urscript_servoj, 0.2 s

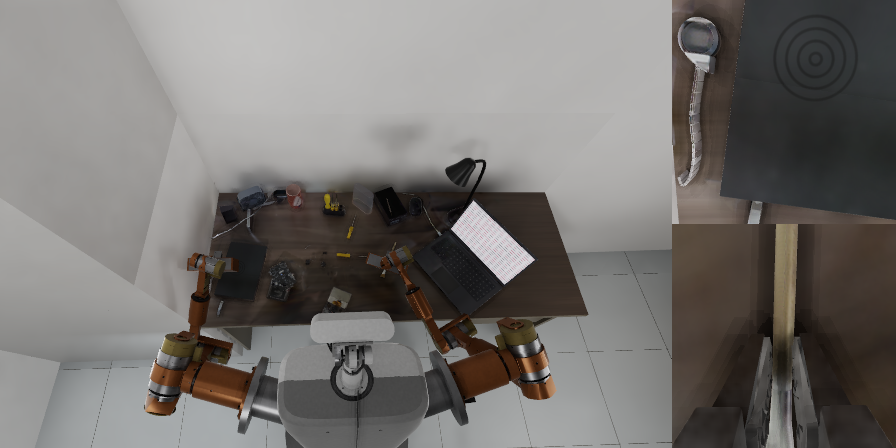R joints 138 -98 -98 -88 -12 101 46, 464 -191 15, 34 -14 -93, -39 -92 0, 6. L joints 48 87 -91 -117 -7 123 -19, 432 452 136, 29 1 -96, -2 -100 -1, 84. Camera -98 27 1446, 47 -1 -88, -4 -100 -1
servoj([2.4094, -1.7085, -1.7150, -1.5336, -0.2035, 1.7604, 0.8097]) # right
rq_move(236) # right
servoj([0.8391, 1.5232, -1.5817, -2.0379, -0.1146, 2.1480, -0.3289]) # left
rq_move(1) # left

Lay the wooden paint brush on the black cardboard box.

servoj([2.4123, -1.7084, -1.7145, -1.5375, -0.2029, 1.7628, 0.8077]) # right
rq_move(255) # right
servoj([0.8334, 1.5203, -1.5843, -2.0374, -0.1178, 2.1533, -0.3284]) # left
